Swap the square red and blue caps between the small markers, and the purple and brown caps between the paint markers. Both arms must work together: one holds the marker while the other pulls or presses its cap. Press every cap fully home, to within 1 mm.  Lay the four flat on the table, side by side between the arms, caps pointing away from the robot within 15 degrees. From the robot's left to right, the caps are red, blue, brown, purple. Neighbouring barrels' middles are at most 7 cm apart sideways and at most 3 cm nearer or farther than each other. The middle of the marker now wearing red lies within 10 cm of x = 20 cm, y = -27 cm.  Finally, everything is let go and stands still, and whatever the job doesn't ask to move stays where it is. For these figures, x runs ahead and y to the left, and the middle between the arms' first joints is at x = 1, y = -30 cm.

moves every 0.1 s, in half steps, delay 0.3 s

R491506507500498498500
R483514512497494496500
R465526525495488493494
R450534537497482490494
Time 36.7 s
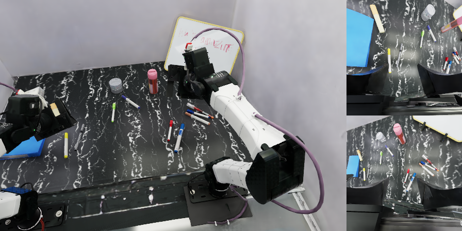C549 R509636396470559575595524519088 L404658377501561580592468523088

R438536549498478488489
R431530556500474488493
R435518555505476491495
R431508560507474493492
R428502564509474495492
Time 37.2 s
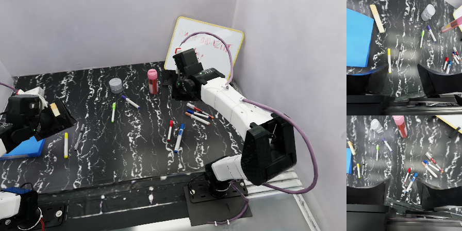C549 R502647400470569565595518525077 L404658377501561580592468523088

R422502567509472495494
R420510565507472493492
R420514563505472491493
R421514561505472491495
R422514563503472492492
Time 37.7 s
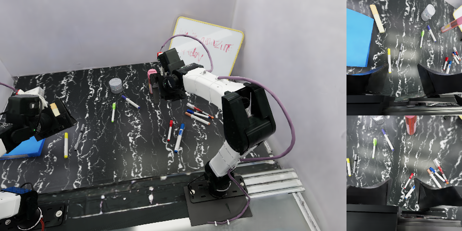C549 R492655408468575558592512536068 L404658377501561579592468523088

R421518561503470492492
R423520559501470492495
R424526554499470490493
R426530548496470488493
R429532544496472488494
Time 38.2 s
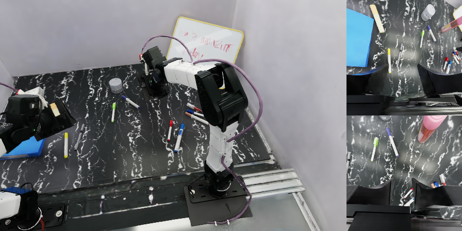C549 R478664420465580549586506551055 L404658377501561579592468523088

R431534541494470487492
R436534537492472487493
R444530534492474487495
R462520517495480491500
R469516508495482491495
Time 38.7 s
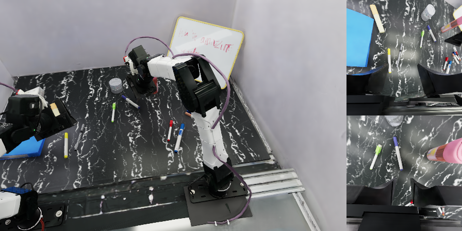C549 R466672429464584542578502562043 L404658377501561579592468523088

R473512508495484493495
R468508514495484495500
R471510510495486495500
R478512503495488493500
R485506496495490495500
